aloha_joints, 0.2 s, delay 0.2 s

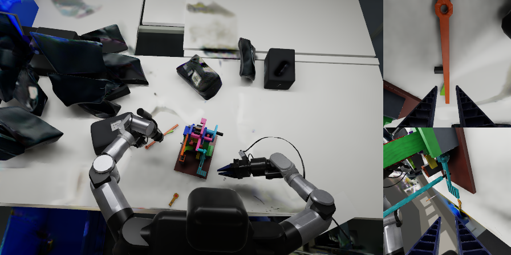R joints -42 -66 63 -83 24 -58 90, 306 -106 101, 0 92 -40, -43 -36 -83, 24. L joints -69 53 -67 -61 93 58 -63, 515 217 45, 16 -20 -96, 75 66 -1, 33. Camera 55 48 1298, 38 0 -93, 4 -100 2
[-1.204, 0.917, -1.177, -1.072, 1.625, 1.009, -1.096, 0.32, -0.729, -1.154, 1.104, -1.456, 0.426, -1.005, 1.578, 0.24]

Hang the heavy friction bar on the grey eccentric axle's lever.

[-1.192, 0.862, -1.188, -1.003, 1.615, 0.985, -1.072, 0.32, -0.729, -1.154, 1.104, -1.456, 0.426, -1.005, 1.578, 0.24]
